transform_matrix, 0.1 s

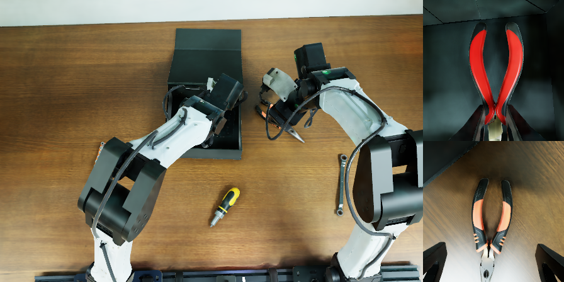R 418 -158 70, 23 23 -95, 74 -68 1, 78. L 395 18 48, 37 -6 -93, -16 -99 0, 21. Camera 28 29 896, 35 0 -94, -3 -100 -1
right matrix: 0.638 0.735 0.228 0.418 0.698 -0.678 0.230 -0.158 0.323 0.013 -0.946 0.070; gripper: 0.078
left matrix: 0.918 -0.157 0.365 0.395 -0.145 -0.988 -0.060 0.018 0.370 0.002 -0.929 0.048; gripper: 0.021

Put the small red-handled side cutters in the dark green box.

right matrix: 0.625 0.745 0.232 0.419 0.703 -0.667 0.248 -0.157 0.340 0.008 -0.940 0.076
left matrix: 0.913 -0.184 0.363 0.391 -0.170 -0.983 -0.071 0.006 0.370 0.003 -0.929 0.034; gripper: 0.000
